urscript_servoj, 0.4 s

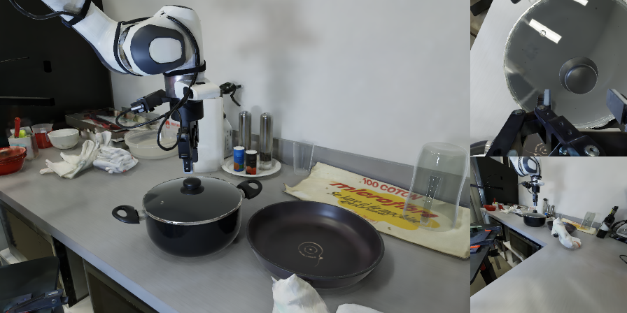R joints 16 5 4 -126 -3 132 48, 515 187 202, 1 -1 -100, 44 90 -1, 67. Camera 329 -525 499, 36 86 -35, 92 -39 0
servoj([0.2841, 0.0926, 0.0697, -2.1933, -0.0576, 2.2991, 0.8438])
rq_move(62)

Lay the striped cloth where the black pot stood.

servoj([0.1727, 0.0815, -0.0368, -2.1285, -0.1549, 2.1494, 0.6419])
rq_move(63)
